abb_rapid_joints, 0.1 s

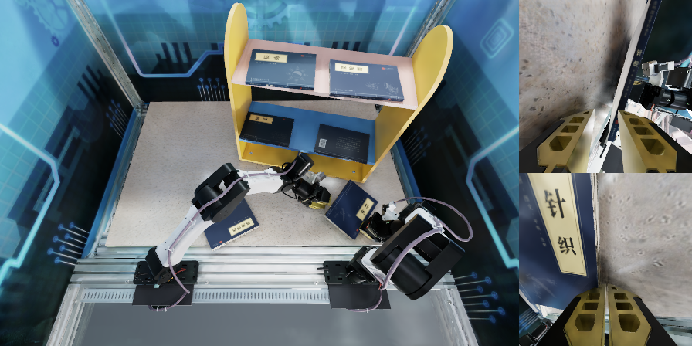R joints -49 72 26 -49 -24 -12, 138 -360 12, 26 33 -91, -56 -71 -42, 0. L joints -54 141 98 -2 51 -58, 227 -234 33, -38 -80 -46, -9 -46 88, 29. Camera -113 1 849, 50 0 -86, 0 -100 -1
T_ROB_R: MoveAbsJ [-49.4,72.2,26.0,-48.5,-24.1,-11.9], vmax, fine, tool0;
T_ROB_R: g_MoveTo 0.0;
T_ROB_L: MoveAbsJ [-54.0,141.4,98.3,-2.4,51.5,-58.1], vmax, fine, tool0;
T_ROB_L: g_MoveTo 29.4;

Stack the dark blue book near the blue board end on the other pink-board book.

T_ROB_R: MoveAbsJ [-48.6,72.3,25.4,-48.9,-27.6,-11.9], vmax, fine, tool0;
T_ROB_L: MoveAbsJ [-55.5,139.8,96.6,5.7,54.8,-61.6], vmax, fine, tool0;
T_ROB_L: g_MoveTo 33.6;
